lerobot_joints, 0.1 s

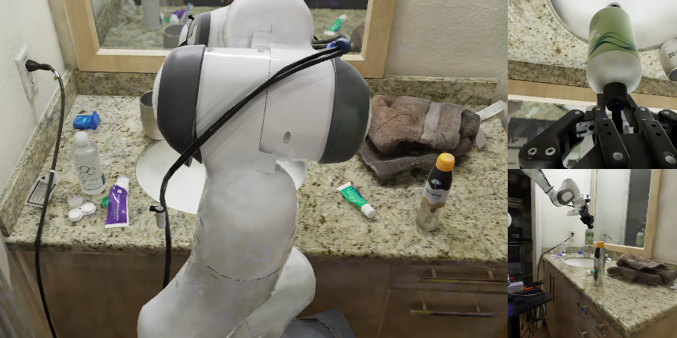R joints 11 -14 -33 -137 0 162 -14, 562 -231 283, 58 -13 -80, 21 98 -1, 27. Camera -451 123 946, 70 -25 -67, -34 -94 0
{"j1.pos": 10.5, "j2.pos": -14.0, "j3.pos": -33.4, "j4.pos": -137.2, "j5.pos": 0.3, "j6.pos": 161.9, "j7.pos": -14.1, "grip.pos": 31}

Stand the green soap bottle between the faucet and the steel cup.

{"j1.pos": 16.2, "j2.pos": -0.3, "j3.pos": -32.9, "j4.pos": -120.9, "j5.pos": 9.4, "j6.pos": 156.3, "j7.pos": -15.4, "grip.pos": 0}
